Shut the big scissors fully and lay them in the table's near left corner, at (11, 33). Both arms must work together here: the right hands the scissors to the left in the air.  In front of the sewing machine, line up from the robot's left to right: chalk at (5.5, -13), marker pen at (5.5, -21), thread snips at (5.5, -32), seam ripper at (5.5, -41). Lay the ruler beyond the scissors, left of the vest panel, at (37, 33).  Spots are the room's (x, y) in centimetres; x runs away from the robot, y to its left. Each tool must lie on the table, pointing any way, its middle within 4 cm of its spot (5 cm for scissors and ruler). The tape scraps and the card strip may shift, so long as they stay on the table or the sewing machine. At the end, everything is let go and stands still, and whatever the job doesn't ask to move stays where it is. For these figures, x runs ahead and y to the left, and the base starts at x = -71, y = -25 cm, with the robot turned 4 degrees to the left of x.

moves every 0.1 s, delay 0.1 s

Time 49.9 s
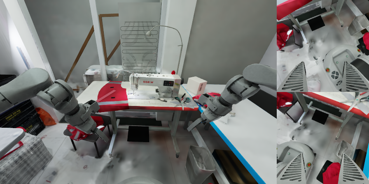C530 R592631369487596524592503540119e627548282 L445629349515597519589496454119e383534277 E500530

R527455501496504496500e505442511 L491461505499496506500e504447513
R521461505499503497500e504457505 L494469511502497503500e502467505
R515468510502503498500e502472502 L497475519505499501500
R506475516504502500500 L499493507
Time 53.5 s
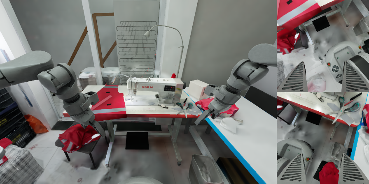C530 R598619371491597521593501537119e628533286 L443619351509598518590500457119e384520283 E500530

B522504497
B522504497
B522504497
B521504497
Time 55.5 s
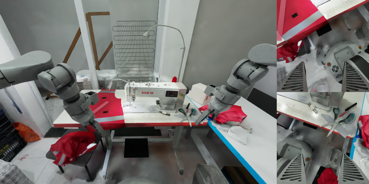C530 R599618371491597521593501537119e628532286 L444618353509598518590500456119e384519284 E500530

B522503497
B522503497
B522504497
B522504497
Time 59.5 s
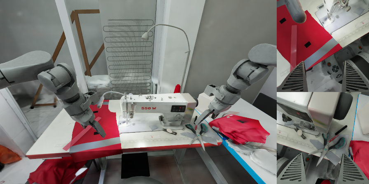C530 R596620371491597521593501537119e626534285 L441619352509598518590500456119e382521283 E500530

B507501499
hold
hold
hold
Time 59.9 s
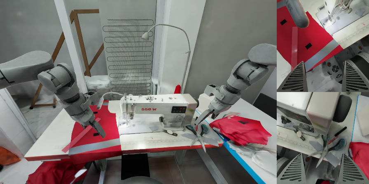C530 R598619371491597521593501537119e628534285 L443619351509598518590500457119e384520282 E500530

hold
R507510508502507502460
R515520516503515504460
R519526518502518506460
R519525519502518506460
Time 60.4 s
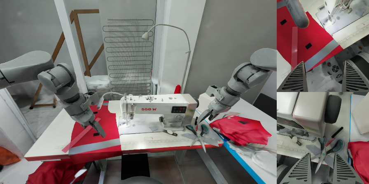C530 R603624377489596526598505521065e628535284 L443619351509598518590500457119e384520282 E500530

R518524521502518506466
R517523523502519506489
R516521524503519506500
R516520525503518506500
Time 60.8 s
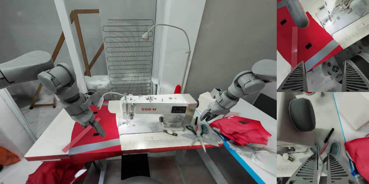C530 R610633389488593534598515492030e627539286 L443619351509598518590500457119e384520282 E500530

R515519526502518506500
R514518527502518505500
R512515526502516505500
R509513521501514504500
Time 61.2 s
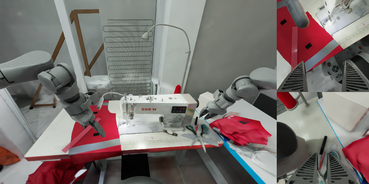C530 R615637400490591540593523471030e625542289 L443619351509598518590500457119e384520282 E500530

R507511517501511503500
R503508509500505502500
R502507506500504502500
R501506507500505502500
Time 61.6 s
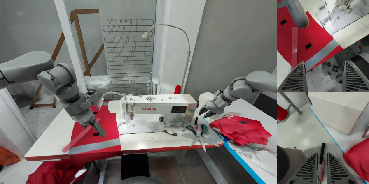C530 R617639406491590542588527461030e622545293 L443619351509598518590500457119e384520282 E500530

R502506508500506502500
R502505507500505502500
R501504505501504501500
R501503504
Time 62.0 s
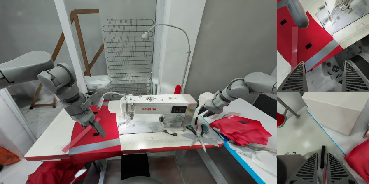C530 R618641409492590544585529455030e621546295 L443619351509598518590500457119e384520282 E500530

R500504503500502501500
R500504504500503502500
R499504504500503502500
R500503503
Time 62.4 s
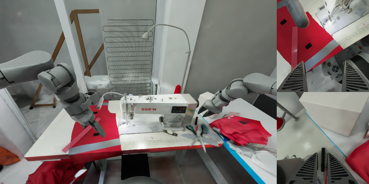C530 R619641411493589544583530452030e620546295 L443619351509598518590500457119e384520282 E500530

R499502501
R498502499
R497502499
R497502499
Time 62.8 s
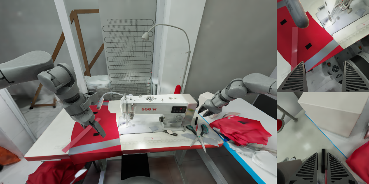C530 R619642412493589545582530452030e620547296 L443619351509598518590500457119e384520282 E500530

R498501499
hold
hold
R498510503
R498519507
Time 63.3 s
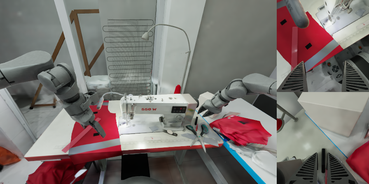C530 R618643412492589545582531452030e618548297 L443619351509598518590500457119e384520283 E500530

R499522507
R500521505
R500517504
R500515503
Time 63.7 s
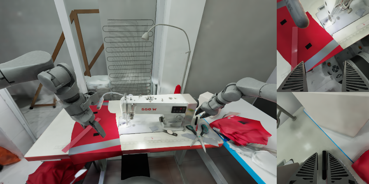C530 R617650416492589545582532452030e614551301 L443619351509598518590500457119e384520282 E500530

R500511502
R501508500
R502505499
R502504499
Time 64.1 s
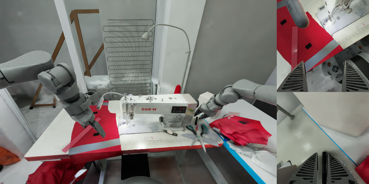C530 R617653417492589545582532452030e611553303 L443619351509598518590500457119e384520282 E500530

R502505498500500499484
R502505498500500499484
R503504498499500499486
R503502499499500499495
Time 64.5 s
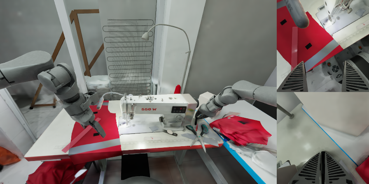C530 R617654417492589545582532452009e611553303 L443619351509598518590500457119e384520282 E500530

R502501499
R502501498
R502501498
R502496498
R502491498
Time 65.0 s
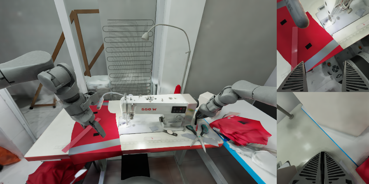C530 R617654416492589544582531452009e612552302 L443619351509598518590500457119e384520283 E500530

R503474490
R503459483
R506469491
R505486500
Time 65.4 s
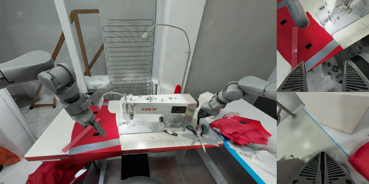C530 R618645410493590543582530452009e618549297 L443619351509598518590500457119e384520283 E500530

R501495503
R500496503
R501496503
R501496503
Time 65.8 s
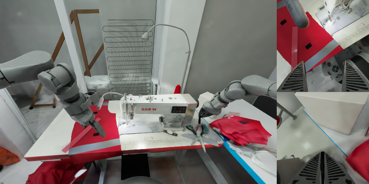C530 R618644410493590544582530452009e619548296 L443619351509598518590500457119e384520283 E500530

R501496503
R501498502
hold
hold
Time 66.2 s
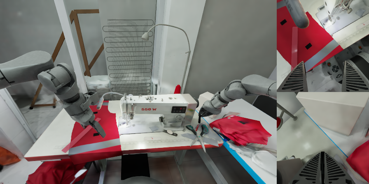C530 R618643411493590544582530452009e621547294 L443619351509598518590500457119e384520283 E500530

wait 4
R495499486501497500500
R490499472501493501500
R491502463499492500500
R490505461499492499500
R485506463499492500500
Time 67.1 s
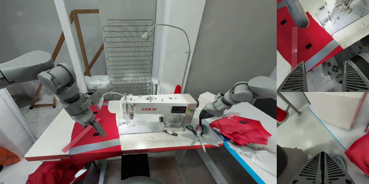C530 R613642400488589545587532461009e626545285 L443619351509598518590500457119e384520283 E500530

R483506464499492500500
R479505467499493500500
R475505470499493500500
R472506475498494499500
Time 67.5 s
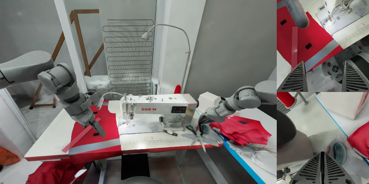C530 R604642389482588543590532471009e630544276 L443619351509598518590500457119e384520283 E500530

R470506478498495499500
R466505483499495500500
R465505486499496500500
R464505489499497500500
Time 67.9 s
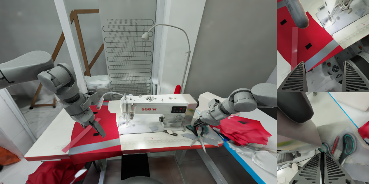C530 R592642383481589542592531476009e631543273 L443619351509598518590500457119e384520283 E500530

R463505492499497500500
R462505492499496500500
R462505492499496500500
R462505492499497500500
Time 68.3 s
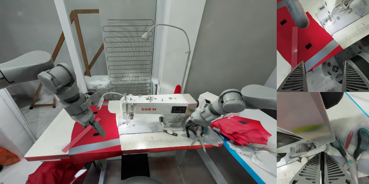C530 R578642382479589541593531480009e630545275 L443619351509598518590500457119e384520283 E500530

R462505493499497501500e495511509
R462505493499497501500e494513510
R462512486497497500500
R461509488498496500500
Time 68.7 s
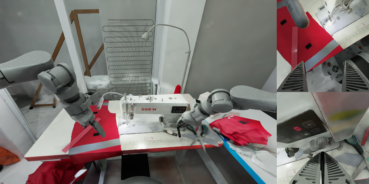C530 R563642380478589540594531483009e628548279 L443619351509598518590500457119e384520282 E500530

R460503494499497500500
R461503494499497500500
R460503494499496500500
R461504493499496500500
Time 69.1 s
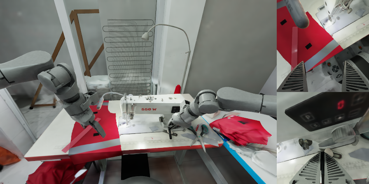C530 R547642379476589539594531488009e624551286 L443619351509598518590500457119e384520282 E500530

R461503492499497501500
R461504492499497501500
R461505492499497500500
R461505491499496500500
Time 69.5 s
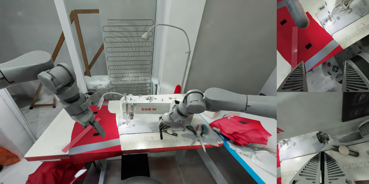C530 R534642378475589538594531490009e620554292 L443619351509598518590500457119e384520282 E500530

R461504491499496500500
R462504492499497500500
R462505493499497500500
R463505492499497500500
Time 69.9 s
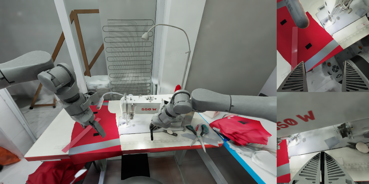C530 R518642376473589537595532494009e613556299 L443619351509598518590500457119e384520282 E500530

R463505492499497500500e481498520
R463506493499497500500e480495521
R463497502501497500500
R471511500
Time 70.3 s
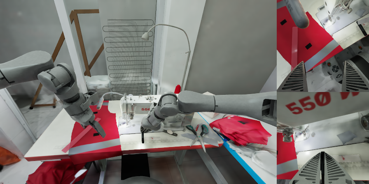C530 R504643374471589536595532498008e605557306 L443619351509598518590500457119e384520282 E500530

R481527496500498500500
R491527495e492502505
R497521495e496496505
R499505503
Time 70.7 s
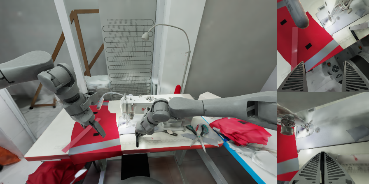C530 R499652373471589535595532499008e600559308 L443619351509598518590500457119e384520282 E500530

R500503501
R501504499500500499523
R501503499500500499523e499496502
R501503498500500499514e500496502
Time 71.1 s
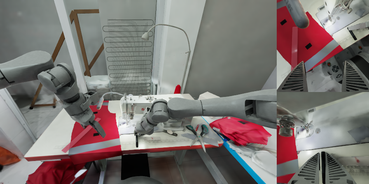C530 R499653373471589535595531499028e600558309 L443619351509598518590500457119e384520282 E500530

R500499500
hold
R500502497
R500502498
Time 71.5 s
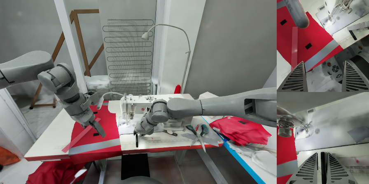C530 R499653374471589536595531499029e601556310 L443619351509598518590500457119e384520282 E500530

R504478492499499500517
R507454486500499500517
R505464496501500500510
R503487502
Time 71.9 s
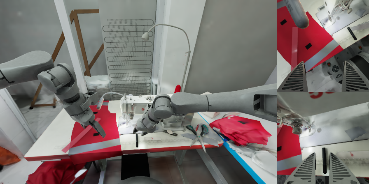C530 R501642369471589534595531499045e603553309 L443619351509598518590500457119e384520282 E500530

R501497503
R500498502
R500498502
R500498503
R500499502
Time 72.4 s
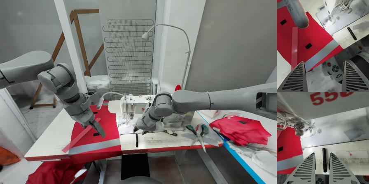C530 R501642370471589535595531499046e604552309 L443619351509598518590500457119e384520282 E500530

hold
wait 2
R514500502502497499500
R528500503504493497500
R536502501504491495500
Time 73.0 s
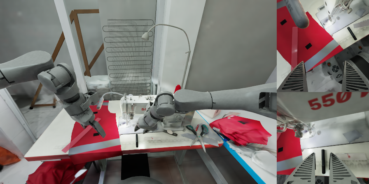C530 R506642371471589536595529504046e607551307 L443619351509598518590500457119e384520282 E500530

R536501502504492495500
R536501502504492495500e519484487
R536501501504491495500e518484486
R535496505505491495500
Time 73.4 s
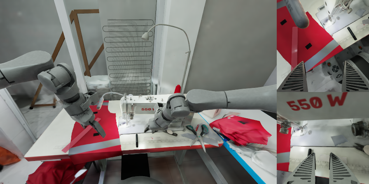C530 R522642373473588539596521519046e616546300 L443619351509598518590500457119e384520282 E500530

R535499503504492495500
R535501501503492495500
R535501501503492495500
R536502501504492495500
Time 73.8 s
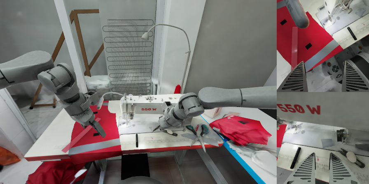C530 R536642375474587541594513532046e622542294 L443619351509598518590500457119e384520282 E500530

R537502501504492495500
R533502499502493495500
R528502499502494496500
R524502500502495497500
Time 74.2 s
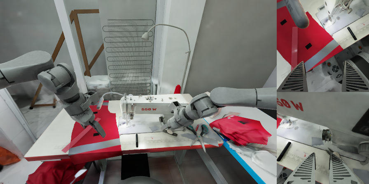C530 R546642377474587543591507541046e625541289 L443619351509598518590500457119e384520282 E500530

R515503498501498498500
R512503498500498498500
R512503498501497498500
R513502498501498498500
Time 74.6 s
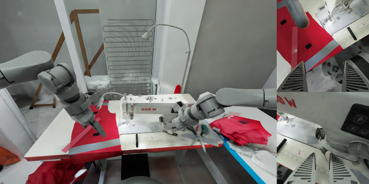C530 R552642378475586544590503544046e627541285 L443619351509598518590500457119e384520282 E500530

R510502497500498498500
R507502497
R506503498500498499500
R507503498
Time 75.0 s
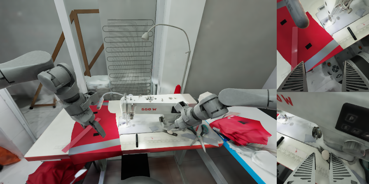C530 R554642378475586544588502547046e628540284 L443619351509598518590500457119e384520282 E500530

R508503497500499499500
R508503498
R505503497500499499500
R503502497
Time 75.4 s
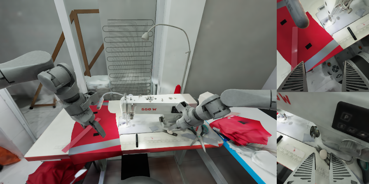C530 R557642378475586545588501547046e628540283 L443619351509598518590500457119e384520282 E500530

R501502497
R500502496
R500503496
R500503497
R501502498
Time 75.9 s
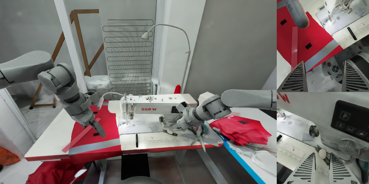C530 R557642378476586545588500547046e628540282 L443619351509598518590500457119e384520282 E500530

R501501498
hold
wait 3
R498509504
R496519508
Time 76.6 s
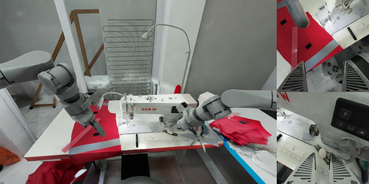C530 R557643378476586545588500548046e628541283 L443619351509598518590500457119e384520282 E500530

R495523508
R495521505
R496517505
R497515504
